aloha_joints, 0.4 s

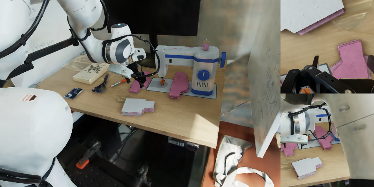R joints 31 43 -12 -109 13 160 14, 622 204 61, 14 0 -99, 8 100 2, 88. Camera -14 -303 610, 64 48 -60, 53 -84 -11
[0.541, 0.755, -0.208, -1.895, 0.235, 2.788, 0.247, 1.00]

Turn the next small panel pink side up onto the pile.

[0.469, 0.693, -0.241, -1.862, 0.335, 2.455, 0.404, 1.00]
